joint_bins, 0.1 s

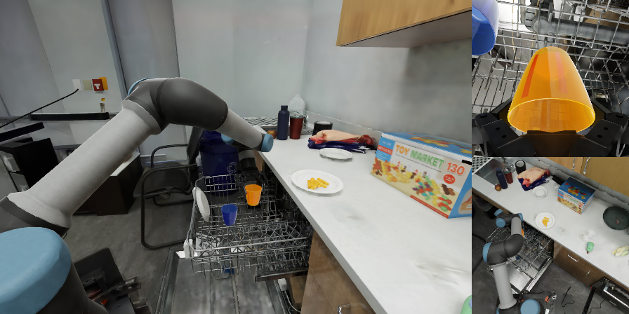R joints -167 -32 60 -90 -119 -42, 672 164 766, -30 -56 -77, 88 -47 -1, 72. Camera 93 -335 1234, 64 68 -36, 73 -69 -1

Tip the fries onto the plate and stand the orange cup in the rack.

128 134 127 123 128 128 96
